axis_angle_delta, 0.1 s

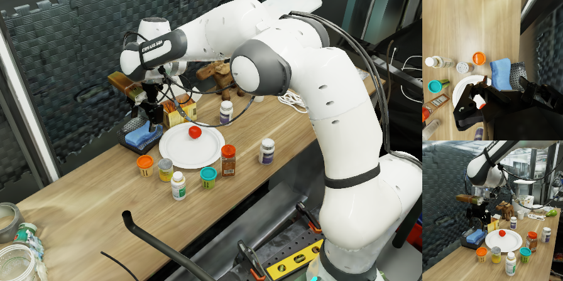R 688 159 116, -5 26 -97, 99 15 -1, 82. Camera -209 529 995, 58 -41 -71, -58 -82 0

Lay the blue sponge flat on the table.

position: -0.2 0.1 -0.1; rotation: -0.02 0.54 0.84 0.3
